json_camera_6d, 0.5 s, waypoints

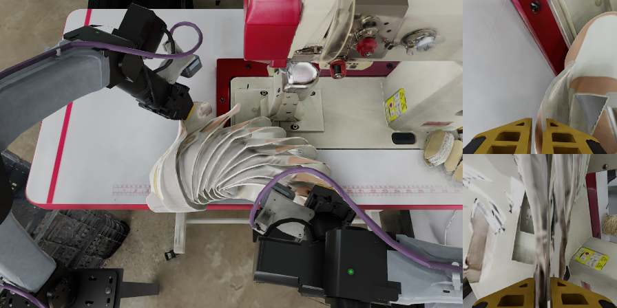R 145 71 570, 10 -46 88, 28 -84 -47, 5. L -96 -89 686, 45 26 85, 77 36 -52, 3. Camera 697, 0 -37 -93
{"right": {"position": [0.145, 0.071, 0.570], "rotation": [-0.955, -0.293, -0.044, 0.278, -0.837, -0.472], "gripper": 0.005}, "left": {"position": [-0.096, -0.089, 0.686], "rotation": [0.439, -0.897, 0.041, 0.775, 0.356, -0.523], "gripper": 0.003}}

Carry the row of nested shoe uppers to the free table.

{"right": {"position": [0.142, 0.045, 0.522], "rotation": [-0.956, -0.280, -0.089, 0.288, -0.835, -0.470], "gripper": 0.000}, "left": {"position": [-0.090, -0.106, 0.644], "rotation": [0.458, -0.886, 0.075, 0.731, 0.328, -0.598], "gripper": 0.000}}
